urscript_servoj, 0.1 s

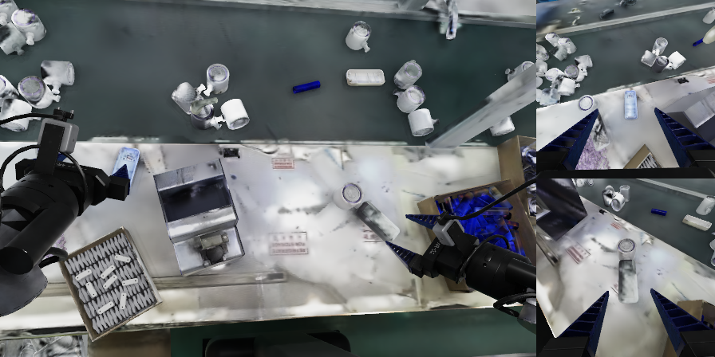R joints 8 -67 42 -118 -23 10 -78, 253 -192 72, 53 54 -66, 72 -70 0, 76. L joints 6 91 -30 -109 20 11 28, 379 411 152, 68 -15 -72, -21 -98 0, 103. Camera 144 212 824, 28 -16 -95, -5 -99 15
servoj([0.1403, -1.1769, 0.7307, -2.0559, -0.4040, 0.1768, -1.3694]) # right
rq_move(67) # right
servoj([0.0991, 1.5890, -0.5187, -1.9058, 0.3563, 0.1843, 0.4972]) # left
rq_move(1) # left

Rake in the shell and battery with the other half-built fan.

servoj([0.1317, -1.1385, 0.7476, -2.0090, -0.3933, 0.1634, -1.3812]) # right
rq_move(68) # right
